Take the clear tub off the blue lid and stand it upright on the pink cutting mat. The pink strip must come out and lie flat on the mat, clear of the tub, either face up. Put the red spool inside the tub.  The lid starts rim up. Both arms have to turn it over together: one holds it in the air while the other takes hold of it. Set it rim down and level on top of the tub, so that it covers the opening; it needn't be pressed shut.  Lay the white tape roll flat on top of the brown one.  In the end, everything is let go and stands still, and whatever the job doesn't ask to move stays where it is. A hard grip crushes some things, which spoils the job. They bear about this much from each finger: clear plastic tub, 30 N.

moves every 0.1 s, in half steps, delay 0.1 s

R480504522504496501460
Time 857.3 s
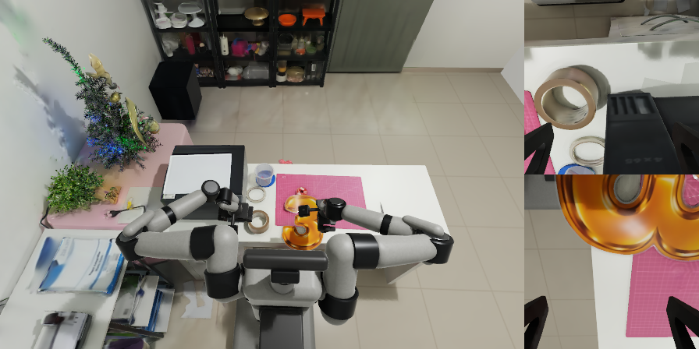C556 R558768372501600501504499600089e610680316 L468765373502600500400502507089e407687321

R463508546510490501460
R450508559514488502460
R465506539508492502474
R467508541508492502490e481510534
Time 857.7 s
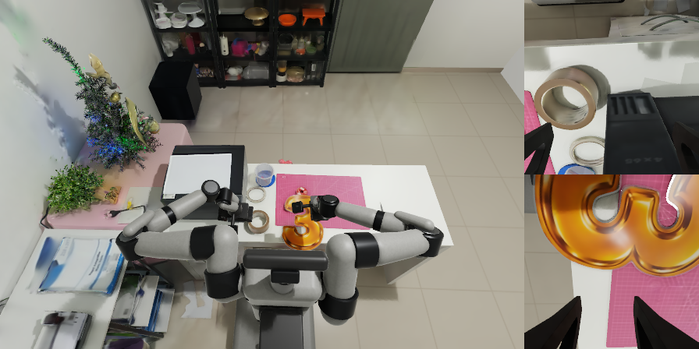C556 R551769379500600507499493600035e608685322 L468765373502600500400502507089e407687321

R464510551510490501500e476512539
R449506561514488502500
R459502541512490503500
R466502545512492503500
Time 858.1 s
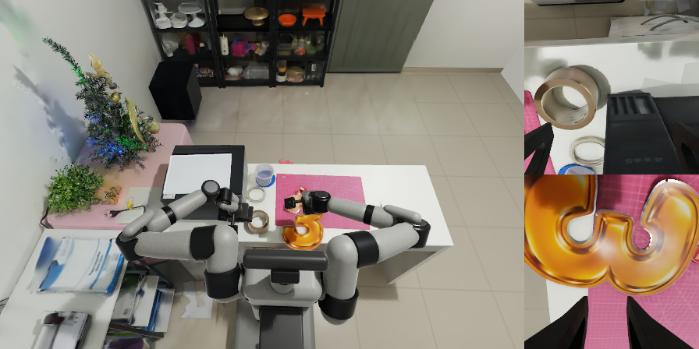C556 R543771388498599511493489599028e603688329 L468765373502600500400502507089e407687321

R463506555512490501500
R451510562514488502500
R457506539510490502500
R463506540510492502500
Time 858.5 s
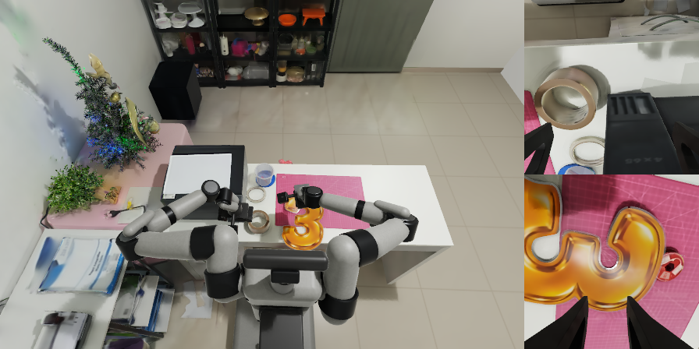C556 R534772398495598518487481597028e598693336 L468765373502600500400502507089e407687321

R461506554512490501500
R453508562514488502500
R459504539510490502500
R463506540510492502500
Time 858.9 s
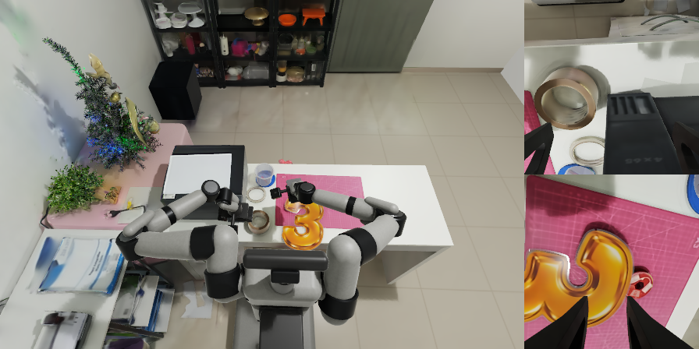C556 R528773407493597524482475595028e593697340 L468765373502600500400502507089e407687321

R460508552514490502500
R453508562516488502500
R460504537510490502500
R463504540510492502500
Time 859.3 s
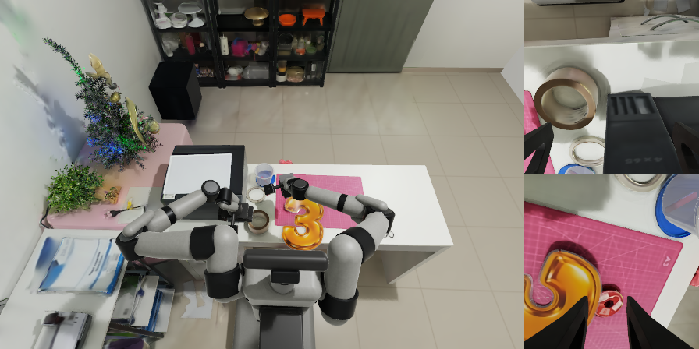C556 R520775416490595530476469592028e587701345 L468765373502600500400502507089e407687321

R458506551512490501500
R455508557514490502500
R458504537510490502500
R469504533508492502500
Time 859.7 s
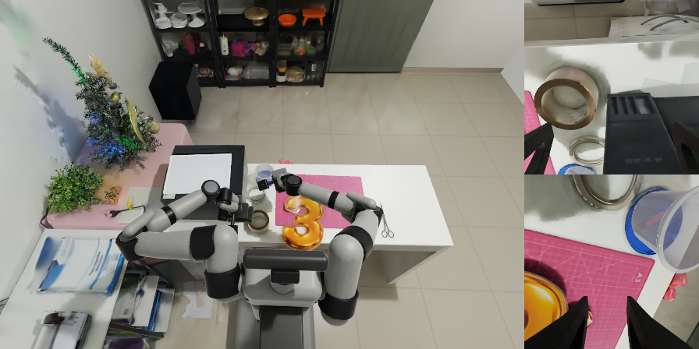C556 R512776425487593535471462588028e581704349 L468765373502600500400502507089e407687321

R475504535508494502500
R479504532508496500500
R476502523506494500500
R481502520506494501500
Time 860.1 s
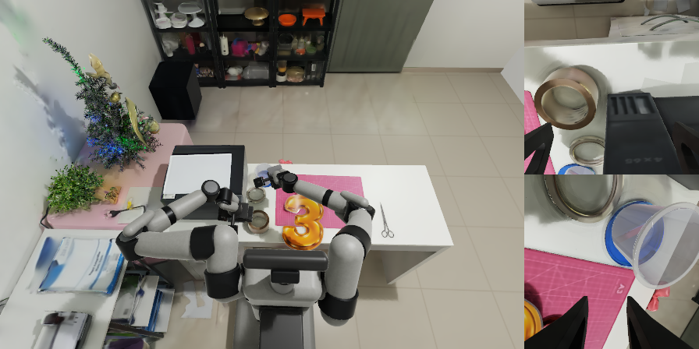C556 R507777430485591538469459586028e576706351 L468765373502600500400502507089e407687321

R489500520506496501500
R494502515506498500500
R493502513
R491502512504496499500
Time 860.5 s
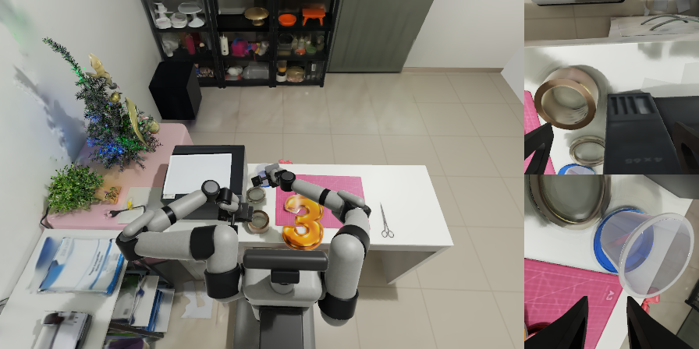C556 R504777433483590540467457584028e573707352 L468765373502600500400502507089e407687321

R493502513
R495500511
R496500509504498501500
R498500508
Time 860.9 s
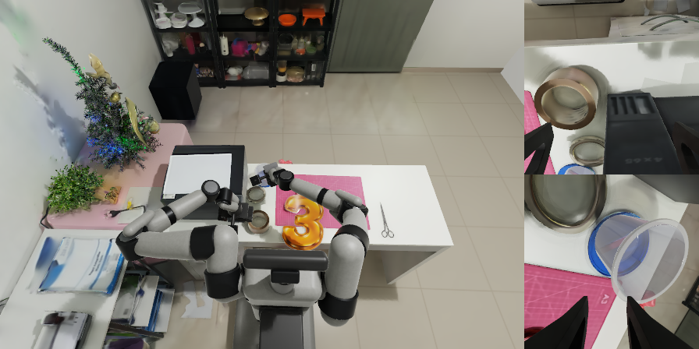C556 R503778435482590540466456583028e571708352 L468765373502600500400502507089e407687321

R501500504
R503500505
R503500505
R503500505
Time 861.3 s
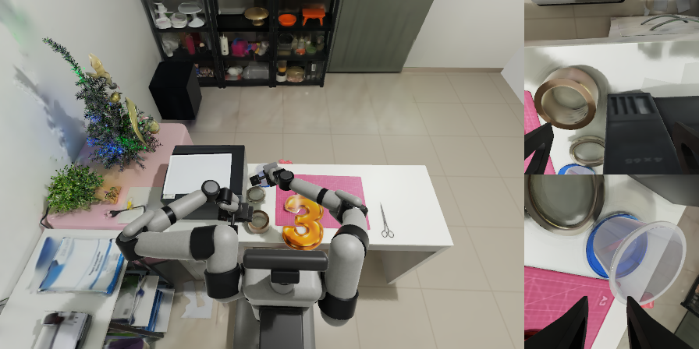C556 R503778435482590540466456583028e571708352 L468765373502600500400502507089e407687321

hold
hold
hold
R495522513
R490542524
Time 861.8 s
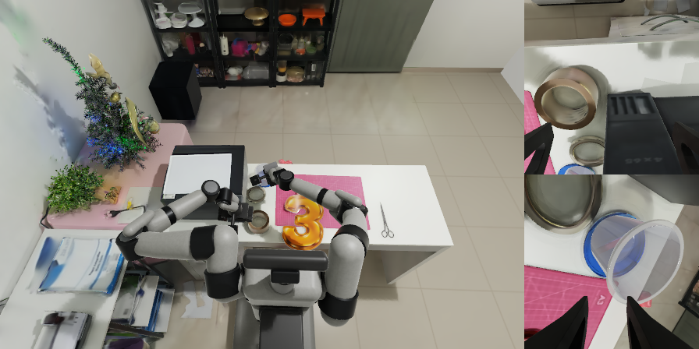C556 R503779437483589542465455582028e570709353 L468765373502600500400502507089e407687321

R485546519
R480536513
R485520511
R490512508
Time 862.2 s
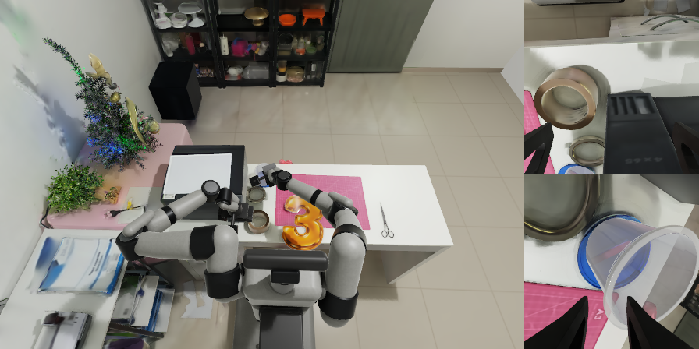C556 R502786440483589541466455583028e564712354 L468765373502600500400502507089e407687321

R493504502
R496500501
R496498501502500500478
R496498499502500500478
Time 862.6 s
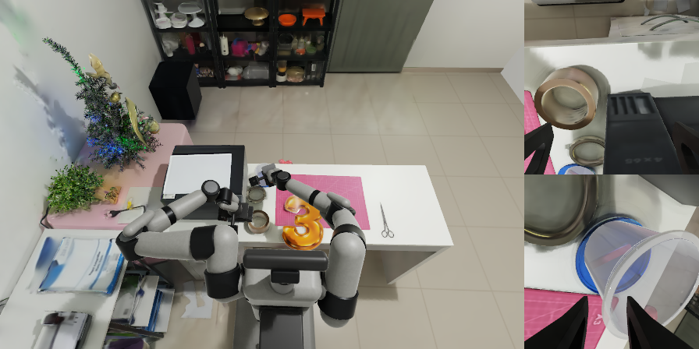C556 R501788441483589541466455583022e563713354 L468765373502600500400502507089e407687321

R496498499500500500490
hold
hold
hold
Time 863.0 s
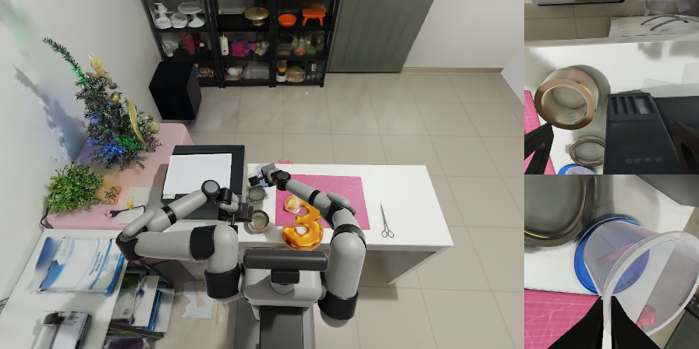C556 R501788441482589542466455582005e563713354 L468765373502600500400502507089e407687321

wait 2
R498476500
R500454500
R500440502
R509442504
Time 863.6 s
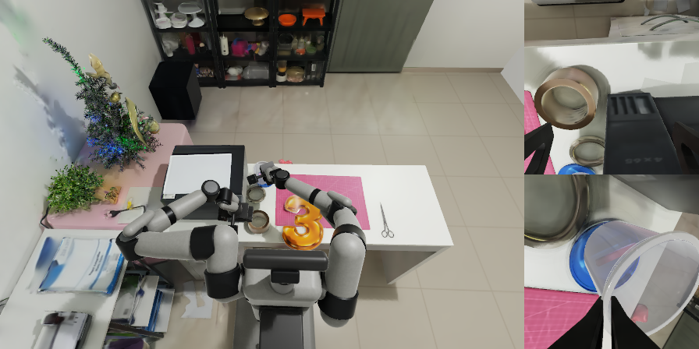C556 R499781441481589542466454582005e564711354 L468765373502600500400502507089e407687321

R510470501
R507492498
R505504495
R505506495
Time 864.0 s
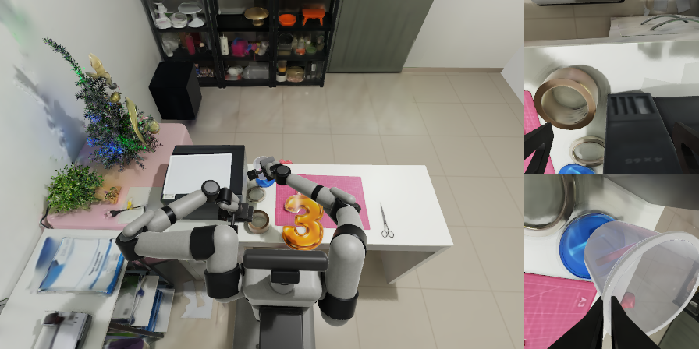C556 R500775442482588543466453581005e566708354 L468765373502600500400502507089e407687321

R505504497
R503504497
R502502499
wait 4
R531502500508506510500
R560504501515514520500
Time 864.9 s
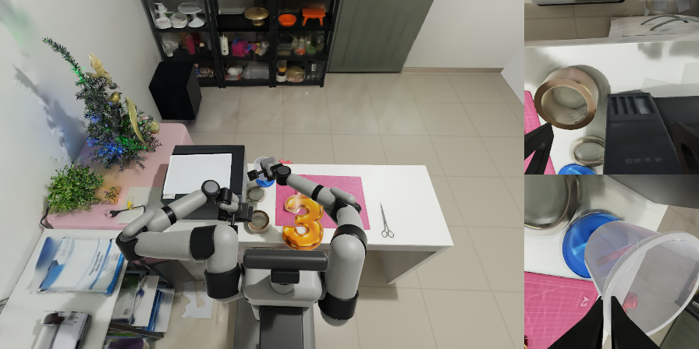C556 R500775441480588544467452581005e569709353 L468765373502600500400502507089e407687321

R565512504511514515500
R571514506511516515500
R563500506517516523500
R547498502514510518500
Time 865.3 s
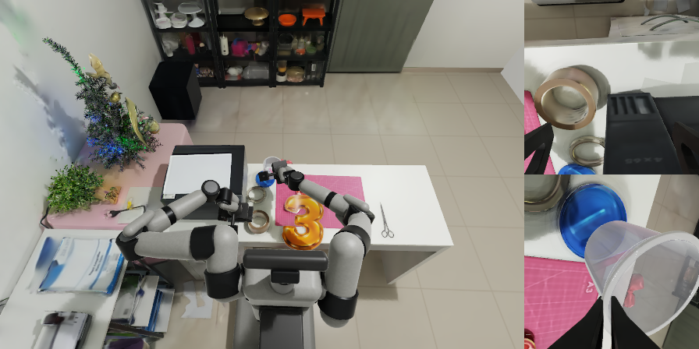C556 R512776441474581553480442579005e578712348 L468765373502600500400502507089e407687321

R564510502513512516500
R565504504517516523500 Le503486503
R549502502512512518500 Le505484503
R558510498511512515500 L500496508
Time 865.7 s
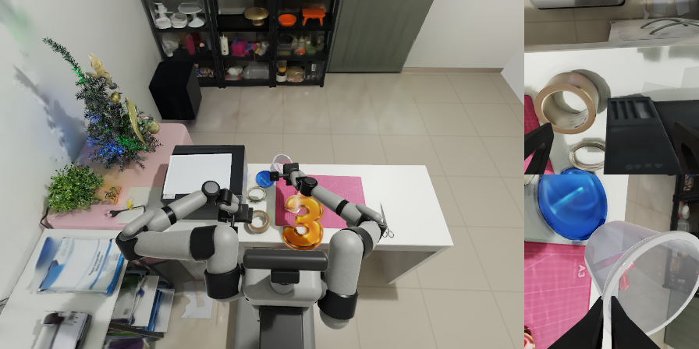C556 R523777442470572563496433574005e587716342 L468766371502600499400502507089e407686321

R562500501517514523500 L502494509
R549498502514512518500
R556512500511512513500 L528514505506502500460
R549502502514510518500 L552528515513504499460
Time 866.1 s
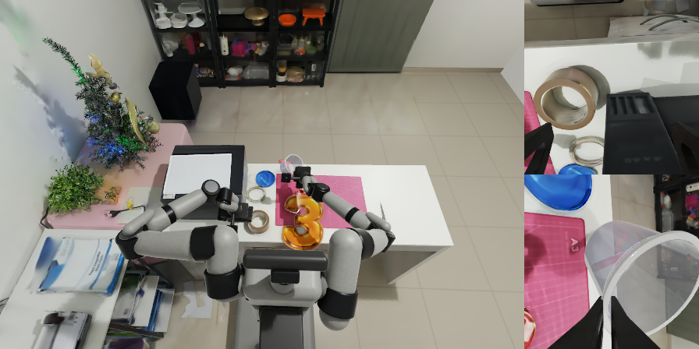C556 R535777442467562571510427568005e593719335 L468765373501600501400501507082e407686321

R551498503513512520500 L567530513513506497460
R562504501514514518500 L566534509511506499477
R560504499515514520500 L564536516513506499493e523546533
R556506500514514518500 L558532515511506499500e525538531
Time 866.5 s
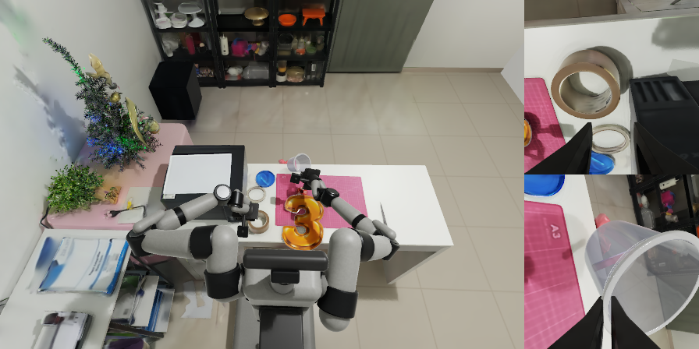C556 R545776443465548580528423558005e596723329 L482772378502599513401501511030e411696327

R564510500514514518500 L548528531509504498500
R568506501515514520500 L544524553511502499500
R560508499513514516500 L535526542508502500500
R556508498511514515500 L527528540
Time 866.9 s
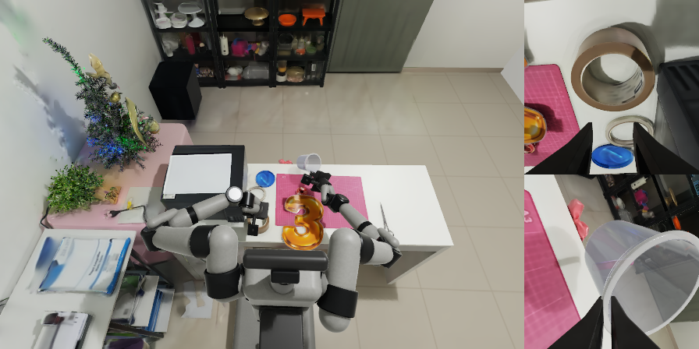C556 R558778443467536588542423547005e598727325 L491777386504598519401502513030e416704333

R558504500513514520500 L518528552
R559502503514514518500e491536479 L512526557502502500500
R556508500512514518500e487540478 L516522551
R546510497513512520500 L514524557
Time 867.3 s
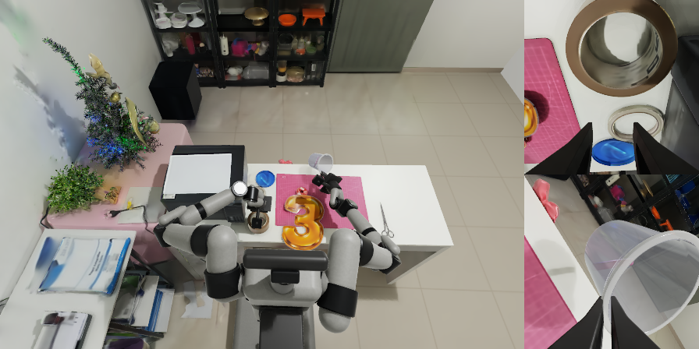C556 R570777443472523593556425536005e597731321 L493782397504598520401501513030e423710339

R548512498513512520500 L511524561
R556508500513514520500 L514522559
R555500502513514520500e473538491 L515518562
R549502500512512518500e469540492 L514516559
